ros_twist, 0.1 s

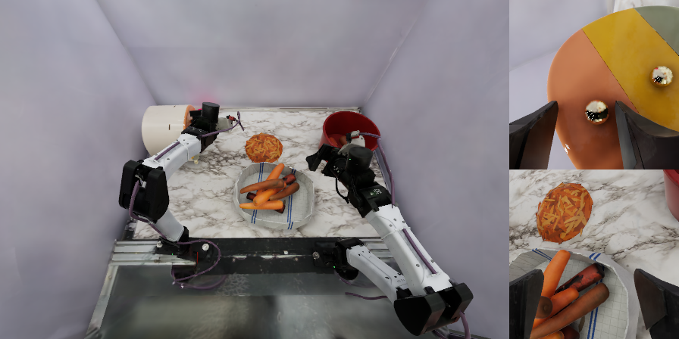R 301 -197 230, 87 26 -41, 11 -93 -36, 90. L 469 306 221, 81 37 -46, -48 -5 -88, 56. Camera -110 16 853, 49 3 -87, 7 -100 0

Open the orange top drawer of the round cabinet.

right_twist: {linear: {x: 0.000, y: 0.000, z: 0.000}, angular: {x: 0.00, y: 0.00, z: 0.00}}
right_gripper: {position: 0.090}
left_twist: {linear: {x: 0.000, y: 0.000, z: 0.000}, angular: {x: 0.00, y: 0.00, z: 0.00}}
left_gripper: {position: 0.056}
